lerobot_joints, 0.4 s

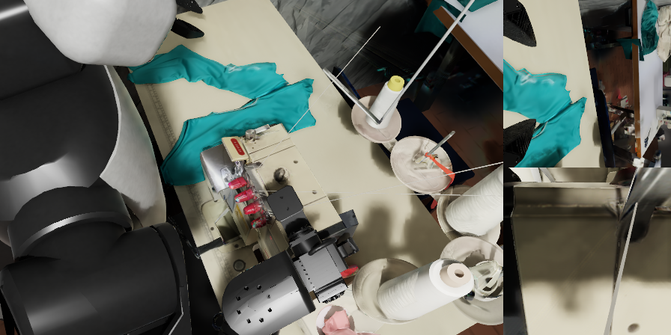R joints 18 -41 10 -147 58 43 86, 314 -235 99, 32 17 -93, 95 -8 31, 90. L joints 12 14 44 -131 -17 56 -80, 380 434 177, 75 -33 -57, -38 -93 4, 92. Camera 89 -356 834, 24 45 -86, 88 -48 0
{"right_j1.pos": 18.5, "right_j2.pos": -40.9, "right_j3.pos": 10.5, "right_j4.pos": -147.0, "right_j5.pos": 57.8, "right_j6.pos": 43.4, "right_j7.pos": 86.1, "right_grip.pos": 97, "left_j1.pos": 11.6, "left_j2.pos": 14.3, "left_j3.pos": 44.5, "left_j4.pos": -131.3, "left_j5.pos": -16.8, "left_j6.pos": 55.6, "left_j7.pos": -79.9, "left_grip.pos": 100}

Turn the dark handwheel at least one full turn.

{"right_j1.pos": 28.3, "right_j2.pos": -40.6, "right_j3.pos": 7.9, "right_j4.pos": -149.9, "right_j5.pos": 58.9, "right_j6.pos": 40.2, "right_j7.pos": 73.5, "right_grip.pos": 98, "left_j1.pos": 11.6, "left_j2.pos": 14.3, "left_j3.pos": 44.5, "left_j4.pos": -131.3, "left_j5.pos": -16.8, "left_j6.pos": 55.6, "left_j7.pos": -79.9, "left_grip.pos": 100}
